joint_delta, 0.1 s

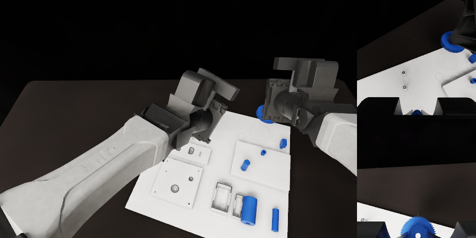R joints -4 115 86 -9 1 0, 539 -286 101, 79 -6 -61, -8 -100 0, 30. L joints -35 133 113 -19 6 5, 491 -112 87, 57 -53 -63, -68 -73 -1, 11. Camera 175 -36 559, 59 0 -80, 0 -100 -1

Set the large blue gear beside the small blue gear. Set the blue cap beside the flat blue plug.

R473466500454518520470 L527429403523477478489
